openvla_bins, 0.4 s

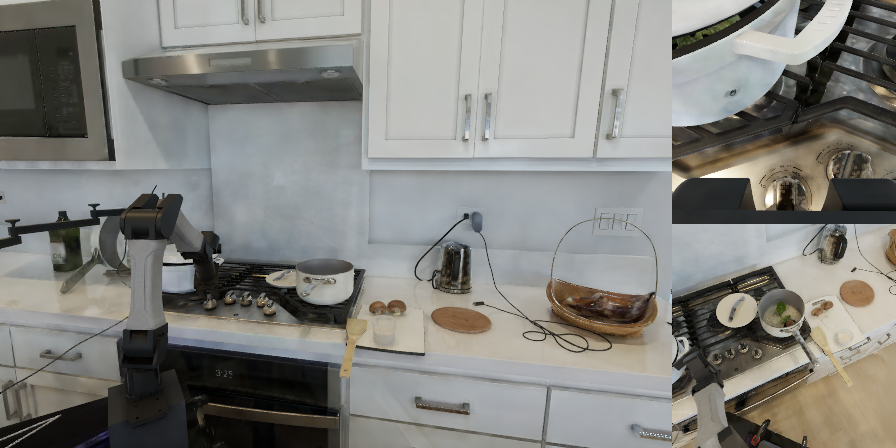R -434 253 1181, -18 60 78, 97 -2 23, 13. Camera 497, 1 -99 -17

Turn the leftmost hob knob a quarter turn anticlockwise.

129 128 128 127 41 117 0
